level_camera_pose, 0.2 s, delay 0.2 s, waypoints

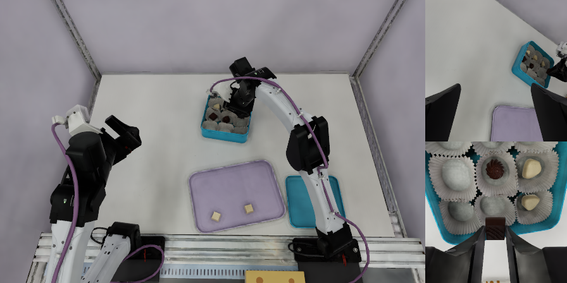R 78 870 627, -31 92 23, 25 -15 96, 24. L -265 653 396, -8 37 92, 85 -46 26, 86. Camera 965, -3 86 50, 100 3 0
R519718407469592523525485596024 L434663349492537592585454526086

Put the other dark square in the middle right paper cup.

R520718409468592523524484596014
